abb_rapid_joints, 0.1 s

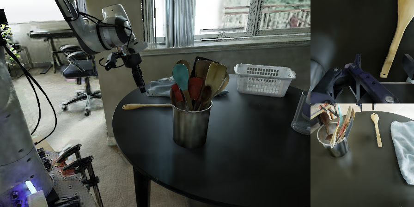R joints -6 7 20 -138 -31 154 79, 528 115 135, 24 -14 -96, 60 80 4, 66. Camera -6 -571 497, 59 67 -45, 74 -67 -3
MoveAbsJ [-6.0,7.2,20.0,-138.0,-30.9,153.8,79.1], vmax, fine, tool0;
g_MoveTo 65.9;

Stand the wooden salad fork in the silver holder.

MoveAbsJ [-1.5,15.9,18.4,-129.4,-39.4,149.9,91.0], vmax, fine, tool0;
g_MoveTo 65.5;
